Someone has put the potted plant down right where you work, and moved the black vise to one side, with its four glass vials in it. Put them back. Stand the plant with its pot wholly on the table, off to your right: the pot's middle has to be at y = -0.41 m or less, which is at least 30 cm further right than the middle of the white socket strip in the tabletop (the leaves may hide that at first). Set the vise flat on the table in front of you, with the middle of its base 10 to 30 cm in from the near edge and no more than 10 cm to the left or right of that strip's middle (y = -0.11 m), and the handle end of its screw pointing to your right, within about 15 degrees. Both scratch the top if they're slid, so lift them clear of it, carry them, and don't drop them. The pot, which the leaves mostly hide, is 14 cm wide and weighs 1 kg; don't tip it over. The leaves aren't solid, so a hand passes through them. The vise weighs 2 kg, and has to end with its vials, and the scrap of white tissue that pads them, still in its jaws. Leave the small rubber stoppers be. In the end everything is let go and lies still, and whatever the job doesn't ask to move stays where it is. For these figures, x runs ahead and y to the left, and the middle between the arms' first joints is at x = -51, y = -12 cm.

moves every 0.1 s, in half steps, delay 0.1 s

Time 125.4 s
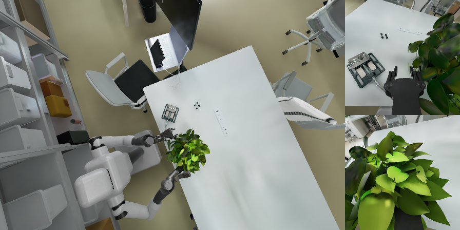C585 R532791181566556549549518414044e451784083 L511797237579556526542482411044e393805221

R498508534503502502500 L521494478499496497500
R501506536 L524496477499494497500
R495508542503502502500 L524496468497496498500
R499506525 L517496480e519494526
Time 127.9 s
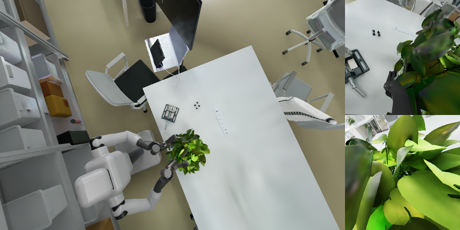C585 R530800197567554551546524415044e452791096 L521800225579554529547476415044e402801230

R499508497 L499510502
R499504497 L500506500
R499504497 L499504502
R499504497
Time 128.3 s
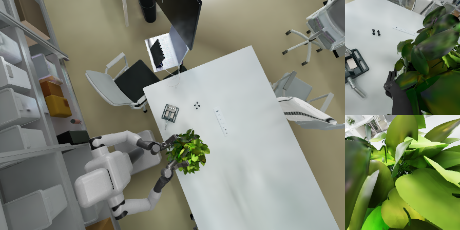C585 R531801197567554551546525415044e452791095 L521801225579554529547476415044e401801230

R499504497
R499504497
R498504499
R498504499
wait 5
R500508500499500502460 L500506500500498500460
R500514500499500502460 L500512500500498500460
R501514498499500502469 L499512497500500500469
R500512500499500502489 L499510497499500502489
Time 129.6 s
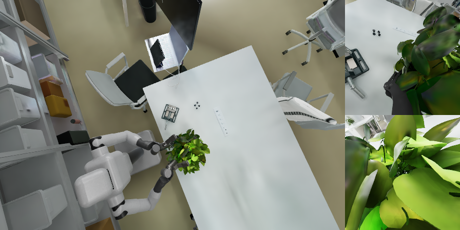C585 R531801197567554551546524414011e452791095 L521802225579553529548475416010e401801231

R497510501499500502490 L498510499501500503492
R497510501499500502490 L498510499501500503492
R497510501499498502490 L498512499501500503492
R497510501 L498510499
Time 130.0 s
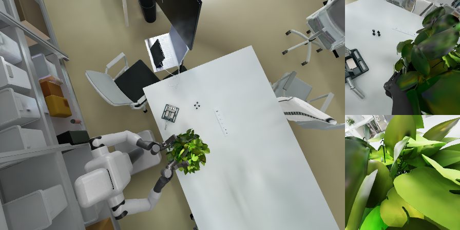C585 R531801197567553551546525415010e452791095 L521802225580553529547475416009e401801231

R497498501 L498500499
R497488501 L498490499
R497470501 L499472502e517492506
R501454503 L501456503e524488507
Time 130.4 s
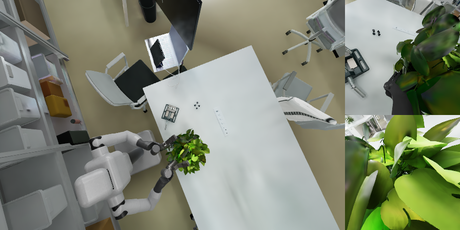C585 R530801197566555551546524414010e452791095 L520802224579555529548476415009e402801230

R503436507 L506438506
R506426506506500494490 L507428507
R506444506506500494490 L507448507499498494492
R506466506503500495490 L506468506
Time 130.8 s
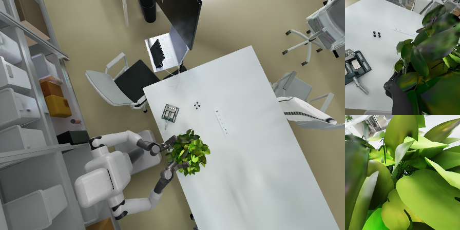C585 R530794196566556550546524414010e454790097 L520795224578556529547477415009e405799230

R503478507 L504480505
R503478507 L503480507
R503478507 L504480505
R504478505 L504480505
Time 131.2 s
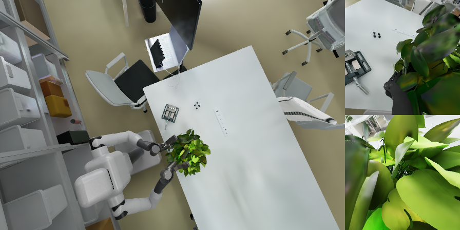C585 R530793197566556550546523414010e454790098 L520794224578556528548477415009e406799230

R502484504 L504486505
R501490503 L502492504
R499494502 L501494503
R499494502 L501496503
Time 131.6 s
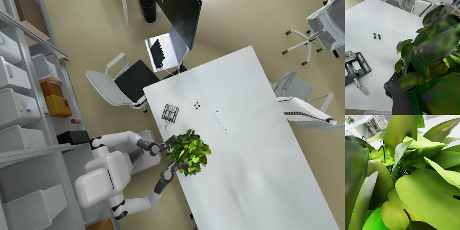C585 R531791197567555551546523414010e455789098 L521792225579555529548476415009e406799230

R499496502
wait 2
R501498487502504501490 L507498488500504500492
R503498472502508501490 L511498474500508500492
R503502453500512500490 L517502457500512500492
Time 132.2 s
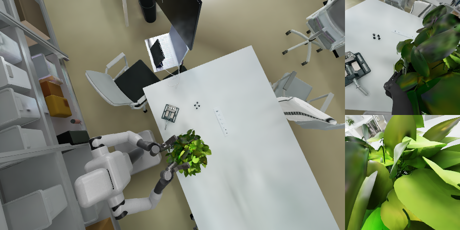C585 R531790195567554550544524414010e454790097 L522791223579554527546476415009e407798230

R502504443500516500490 L521504447500516500492
R503502434500518500490 L524504438500518500492
R504502429500520500490 L525502433502520501492e524484510
R504502429499520502490 L526502431502520501492e528480515
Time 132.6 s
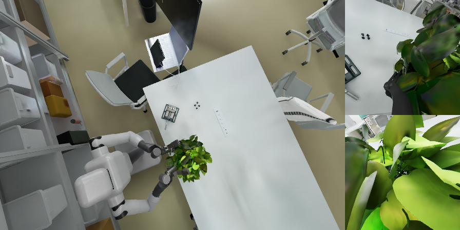C585 R532790183573554542534524409010e450790092 L526791212582554518536475410009e409797229

R504502429499518502490 L528502432502520501492
R505502430500518500490 L526502431500520500492
R503502431500518500490e469506478 L526502431500520500492
R503502431500520500490e471508482 L526502431502520501492e533474511
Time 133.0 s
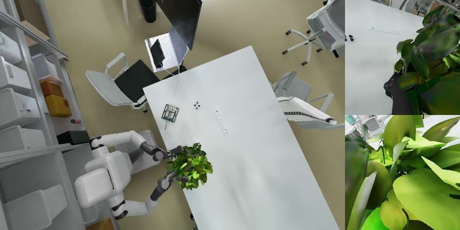C585 R533790169578554531521524405010e445790086 L531791199584554507524475406009e415793230

R503502431500520500490 L527502430502520501492e537468516
R503502434500518500490 L526502431503520499492
R502504436497518501490 L525502433502520501492
R502502436497518501490 L524504430500520500492
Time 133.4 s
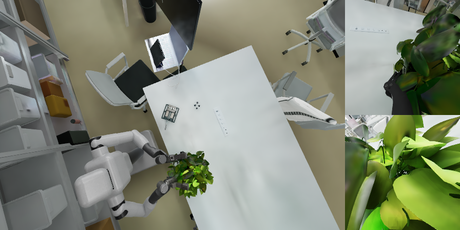C585 R534790155582554520508524403010e440791082 L536791185584554495510476403009e421787231

R503502434500518500490 L524502430500520500492e538460507
R502502436500518500490 L524502430500518500492e541454509
R503502438500518500490 L526500431503520499492
R503504438500518500490 L524502430502518501492
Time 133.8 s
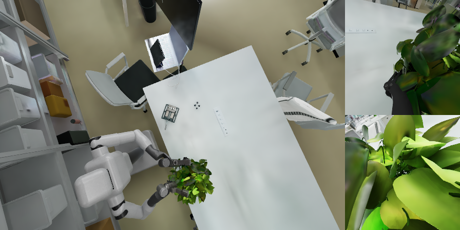C585 R535790142584554509494524403010e436790079 L541791171583554484497475403009e428780231

R503506438499518502490 L521506431502518501492
R501514444499516502490e474508496 L520516437500518500492e538438507
R501520456500512500490e471510498 L518520448503514499492
R500524469502508501490 L512522465504510500492
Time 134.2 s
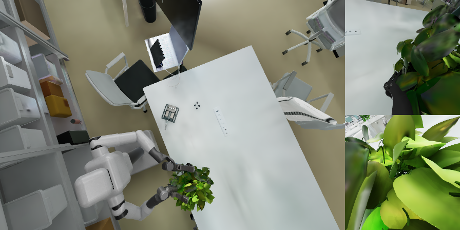C585 R536792130584554498482524405010e433791077 L546793158580554474485475404009e434771230

R499528486 L507526481503506499492
R499530494 L504528490
R497530498 L501530494
R498524499499500502490 L502524497
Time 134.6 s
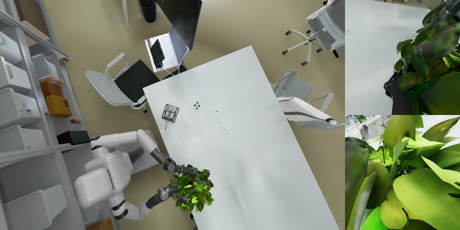C585 R536796126584554496479525405010e429792076 L547797154579554471482476405009e438764231

R499520502e488512512 L503520499502502501492
R498516503e486514515 L501516498
R496516502 L501514498
R498516503 L501514498
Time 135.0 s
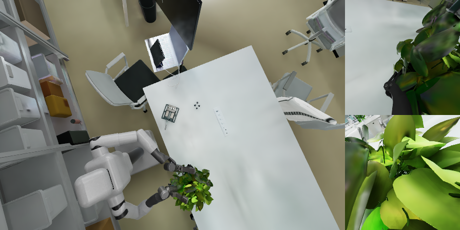C585 R537799126584554495479524405010e427793077 L547800154579554471481476405009e439761231

R498518503 L500518500e498506499
R498514503 L502514501e497510498
R498510503e491508511 L500510500
R495510504e491508511 L499510502
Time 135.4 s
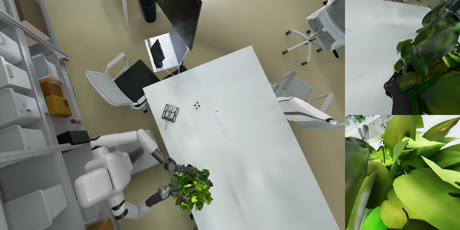C585 R537801126584554495479524405010e426793077 L547802154579554471481477405009e439760231

R495510504 L499510502e497512498
R495510504 L499510502e495514497
R495510504 L499510502e495514497
R495510504 L499510502e495514497
R495508504 L499508502e495514497
